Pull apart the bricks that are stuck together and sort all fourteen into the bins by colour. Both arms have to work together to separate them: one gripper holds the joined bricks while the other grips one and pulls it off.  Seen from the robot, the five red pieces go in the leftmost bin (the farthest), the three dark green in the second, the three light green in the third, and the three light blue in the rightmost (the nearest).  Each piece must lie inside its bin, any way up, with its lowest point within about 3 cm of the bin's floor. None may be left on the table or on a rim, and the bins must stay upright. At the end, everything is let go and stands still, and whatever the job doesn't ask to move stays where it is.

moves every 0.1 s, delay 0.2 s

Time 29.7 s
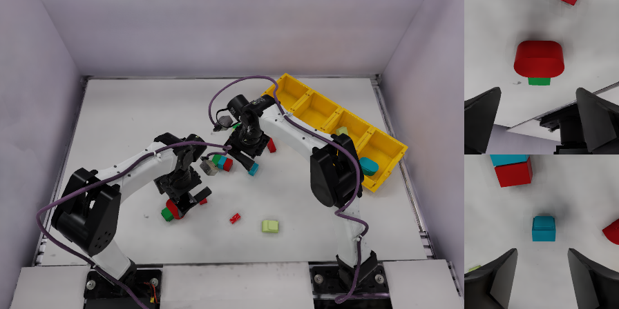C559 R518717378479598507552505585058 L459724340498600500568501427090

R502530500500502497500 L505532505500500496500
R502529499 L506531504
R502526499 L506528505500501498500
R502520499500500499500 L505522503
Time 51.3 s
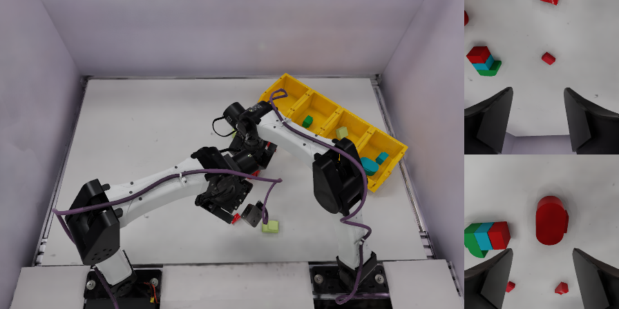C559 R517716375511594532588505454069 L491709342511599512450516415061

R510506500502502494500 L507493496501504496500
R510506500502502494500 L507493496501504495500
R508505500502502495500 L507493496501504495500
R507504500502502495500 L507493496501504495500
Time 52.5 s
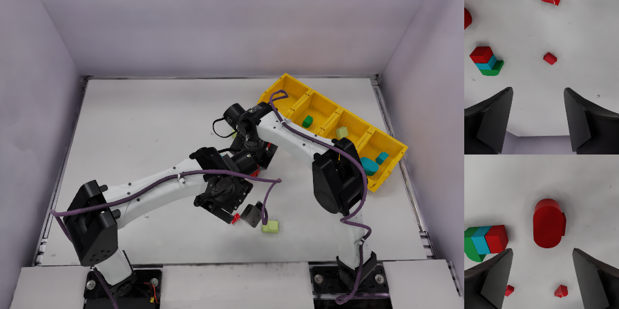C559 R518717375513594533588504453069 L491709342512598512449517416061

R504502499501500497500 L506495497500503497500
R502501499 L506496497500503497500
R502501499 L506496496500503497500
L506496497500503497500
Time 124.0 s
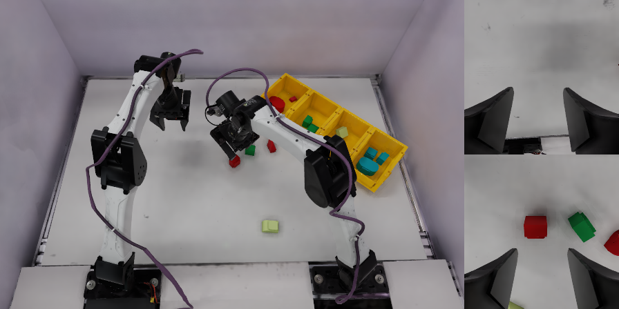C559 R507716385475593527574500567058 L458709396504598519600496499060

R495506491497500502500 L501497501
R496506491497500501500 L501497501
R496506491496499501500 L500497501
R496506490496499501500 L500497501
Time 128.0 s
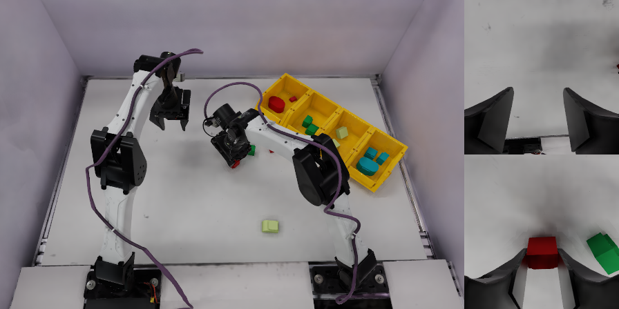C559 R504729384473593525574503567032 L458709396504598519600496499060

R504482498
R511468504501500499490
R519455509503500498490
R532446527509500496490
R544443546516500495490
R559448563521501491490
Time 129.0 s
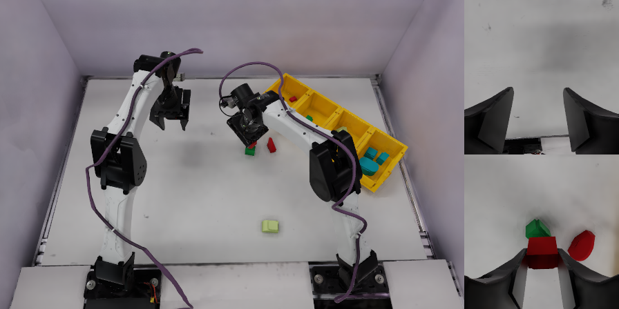C559 R520717398481591537575489565032 L458708396504598520600496499060

R565462583526503477490
R564472577521505476490
R563480569517506476490
R554483555513506478490
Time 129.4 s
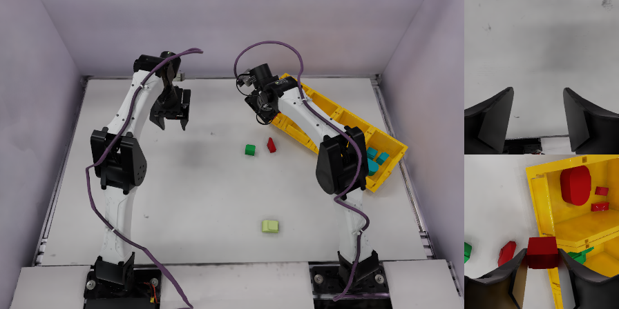C559 R536707418496582557572463559032 L458708396504598520600496499060

R546482545511505481490
R536481534509504485490
R530483526507504488490
R523488516505504491490
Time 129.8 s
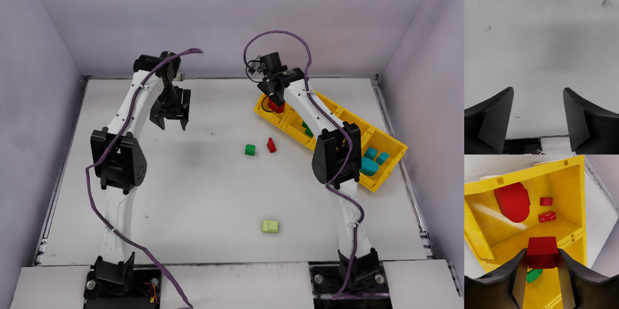C559 R548704435512573567566444550032 L458708396504598520600496499060

R520492510503503493490
R517495505501503494490
R515495505501503495490
R515495505501503495490
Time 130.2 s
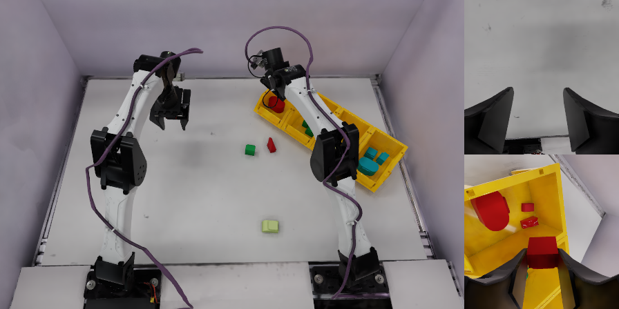C559 R550702438515571569564440548032 L458708396504598520600496499060

R515496505501503495490
R515496504501503496490
R515496504501503496490
R515496504501504496490
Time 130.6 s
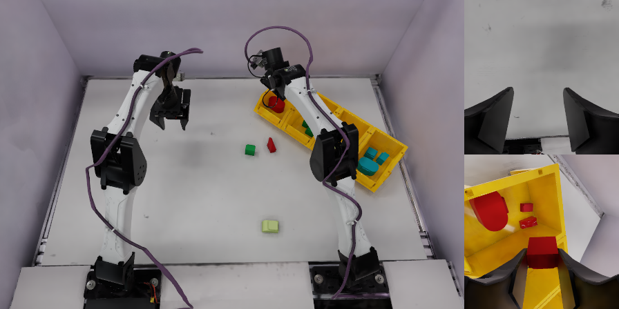C559 R550702438515571569563439548031 L458708396505598520600496499060

R515496504501504496490
R515496504501503496490
R514496504501503496490
R515496504501503496490
R515496504501503496490
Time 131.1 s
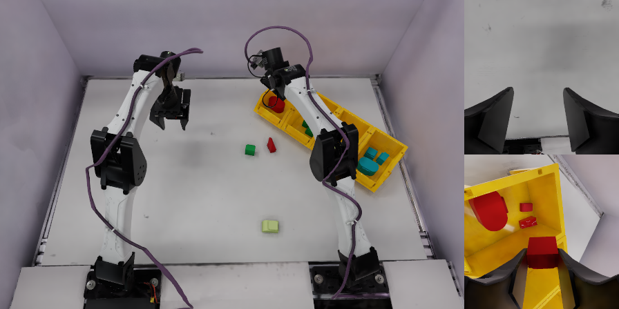C559 R550702438515571569563439548031 L458708396505598520600496499060

R514496504501503496490
R514496504501503496490
R514496504501504496490
R515496504501504496490
R515496504501503496490
R514496503501503497490
R514496503501503497490
R514496503501503497490
R514496503501503497490
R514496503501503497490
R513496503501503497490
R510496502501502497490
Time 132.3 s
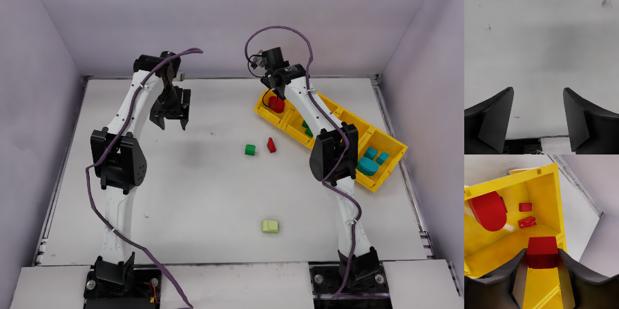C559 R551702438516570569563439548031 L458708396505598520600496499060

R505497502
R501498501
R500498501
R499498501
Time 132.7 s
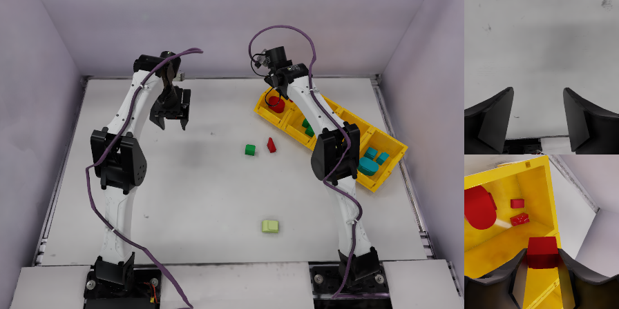C559 R554702439519570569562437547031 L458708396505598520600496499060

R499510508502500500490
R499522514503501500490
R500535518
R502546519
R503547516500500499490
R503540514
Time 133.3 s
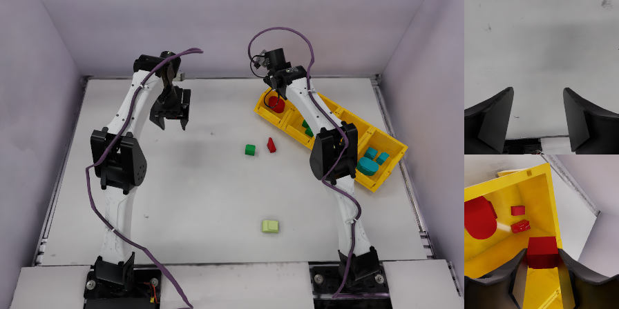C559 R554708442519569570563436545031 L458708396505598520600496499060

R502528511501499500490
R500520508
R499512506501499501514
R498509504501499501511
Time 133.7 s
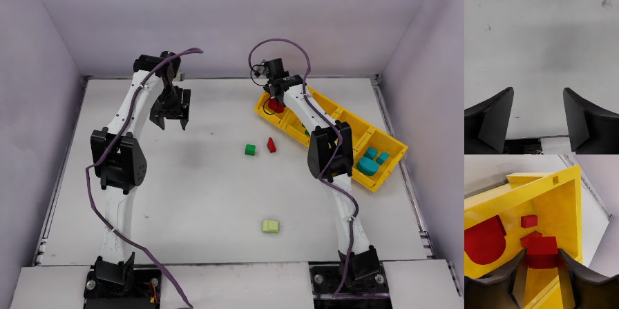C559 R555718445520569569562436546031 L458708396505598520600496499060

R495485498501499502511
R492461493503500502500
R487452481502502504500
R482442470501503506500
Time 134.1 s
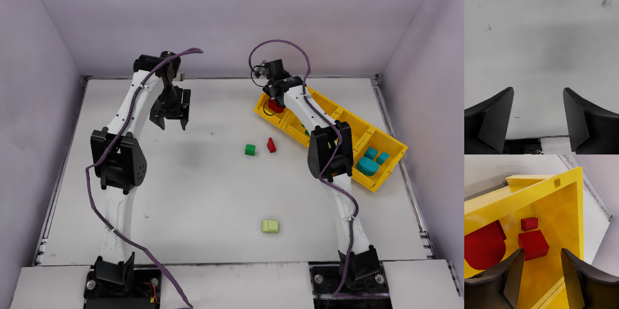C559 R556719444521570569562436546042 L458708396505598520600496499060

R469441456501510518500
R455448444500515528500
R445470432495523537516
R441494424489529542516
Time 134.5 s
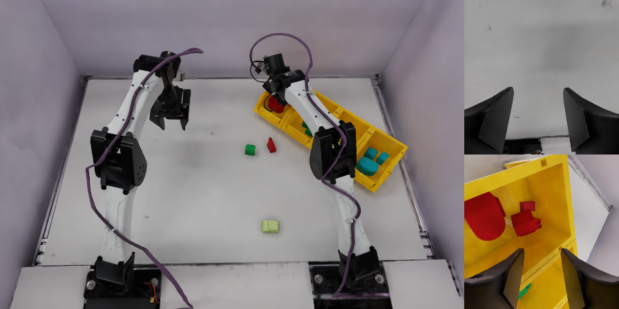C559 R553708438520571567568441543042 L458708396505598520600496499060

R441508421484535543512
R442514418480539541500
R442510420480542537500
R442504422481543533500
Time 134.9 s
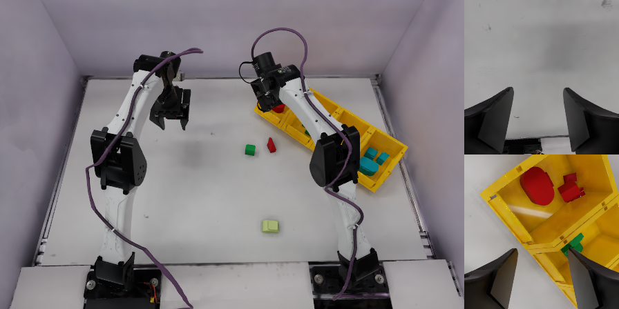C559 R539704421510580559593471524058 L458708396505598520600496499060

R447504433486534525500
R453506444490525518500
R469512459493515511500
R480517472495508506500
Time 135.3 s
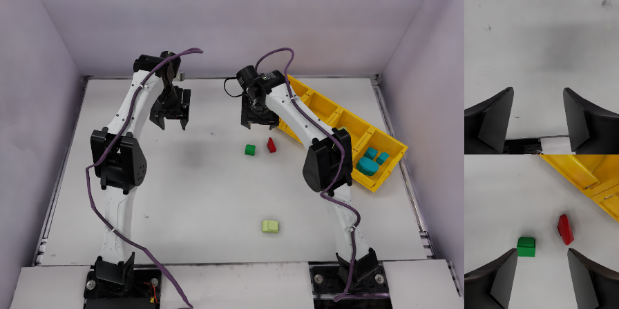C559 R523711400506591541599499489058 L458708396505598520600496499060

R490516485497504504500
R495512493499502503500
R494502497501501503500
R494497497501501503500
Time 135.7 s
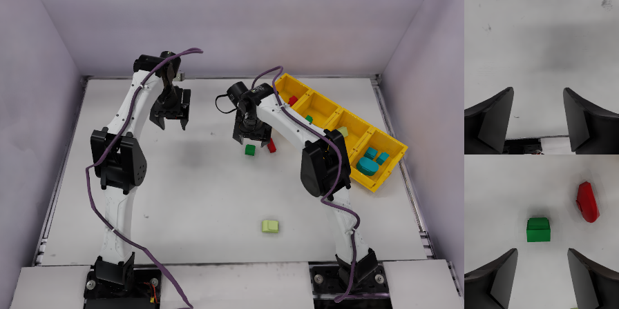C559 R520719394507593536599499483058 L458708396505598520600496499060

R494494497501501503500
R495494496
R495494495
R496494495
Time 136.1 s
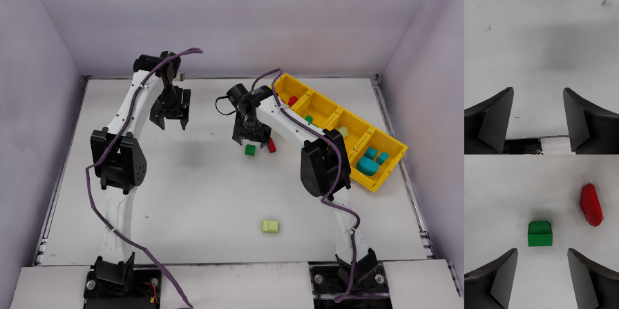C559 R519720394507593536598500483058 L458708396505598520600496499060

R496494495
R496494495
R496494495
R496494495
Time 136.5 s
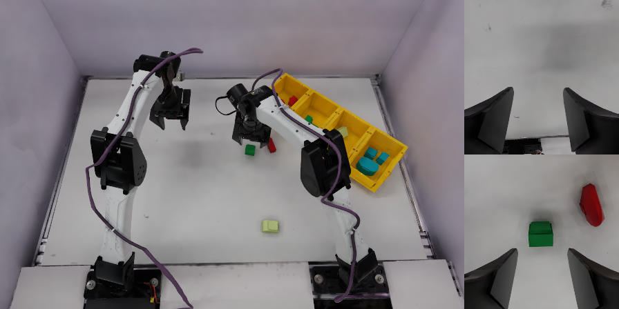C559 R519720394507593536598500482058 L458708396505598520600496499060

R496494495
R497494495
R498494497
R498494497
R498495498
R498495498
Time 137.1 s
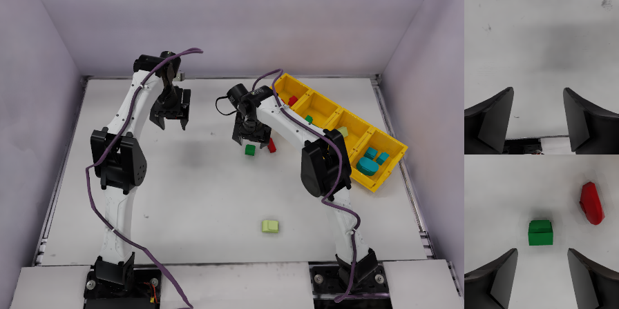C559 R519719394507593536598500481058 L458708396505598520600496499060

R498495498
R498495498
R498495498
R498495498
R499496498
R499498498
R500500498
R500501498
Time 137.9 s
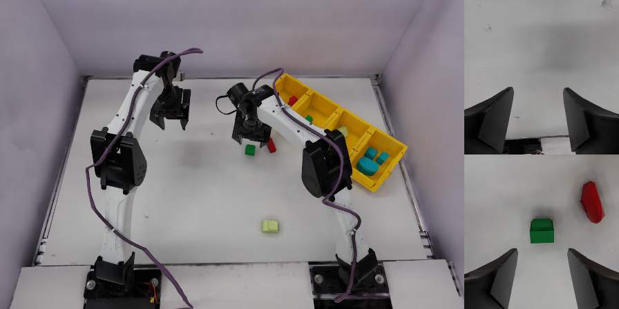C559 R519718394505593537598502481058 L458708396505598520600496499060

R500501498
R499516501498497500500
R498531504497495500500
R499540505497495500500
R500544505498496499500
R502543504497497498500
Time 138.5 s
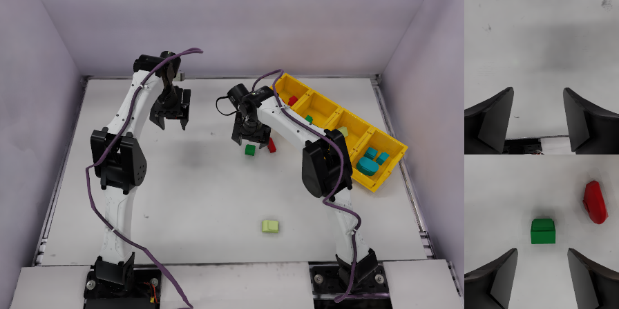C559 R518720394503593536599503483058 L458708396505598520600496499060

R504541503496498497500
R504533503497499498460
R505527501497499497460
R505523501497499497460
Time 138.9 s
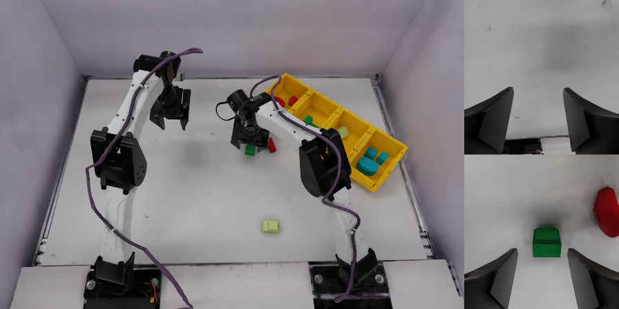C559 R518727394503593536599503485047 L458708396505598520600496499060

R505521501497499497470
R505521501497499497470
R505521501497499497470
R504504501499499498490
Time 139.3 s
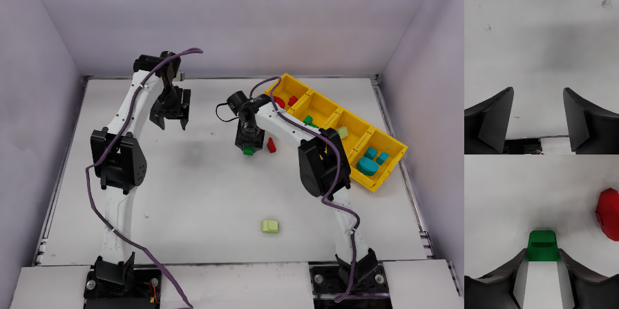C559 R518727394503593536599503485031 L458708396505598520600496499060

R504487500500500498490
R512472503500498498490
R521458506500495498490
R542453518502486496490
R562453528502477495490
R579457536503468493490
